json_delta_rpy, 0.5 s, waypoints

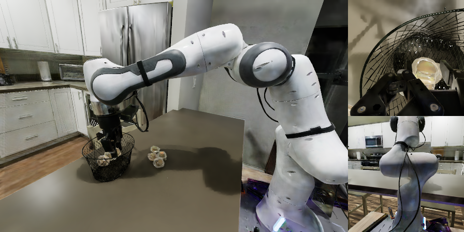R 629 211 64, -12 -6 -99, -47 89 0, 48. Camera 223 559 408, 40 -85 -34, -89 -44 7

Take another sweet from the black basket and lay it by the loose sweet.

{"arm": {"position": {"x": -34.6, "y": -52.3, "z": 92.3}, "rotation": {"roll": 0.0, "pitch": 0.0, "yaw": 14.1}, "grip": 0.53}}
